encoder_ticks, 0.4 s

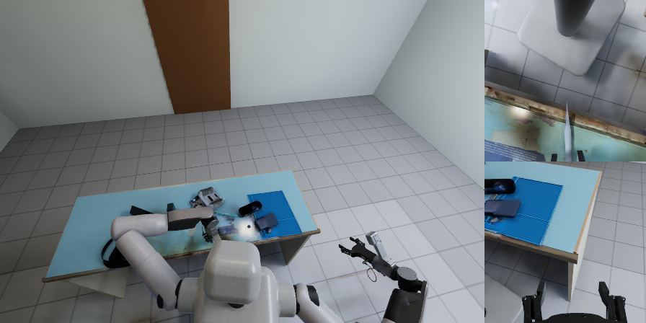R joints -75 48 83 -95 47 19 73, 257 -529 162, 69 42 -59, 50 -87 -3, 70. L joints -109 50 119 -125 -7 12 -71, 293 142 37, 0 0 -100, -53 85 0, 26. Camera -94 2 1147, 65 0 -76, 3 -100 3
1193,2598,2994,963,2586,2262,2878,70,808,2613,3405,631,1968,2189,1238,26

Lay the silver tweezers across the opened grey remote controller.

1193,2598,2994,963,2586,2262,2878,70,760,2586,3478,616,1940,2208,1296,25
